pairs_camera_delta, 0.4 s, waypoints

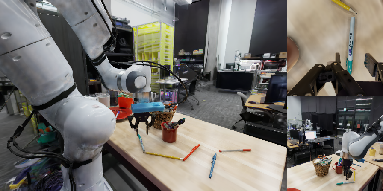R -8 185 692, 1 97 23, -98 6 -20, 43. Camera 409, 0 -97 -24

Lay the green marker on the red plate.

position x=-4 y=+43 z=+15 rotation rx=+0.6 ry=+0.5 rz=+0.7 grip=-6
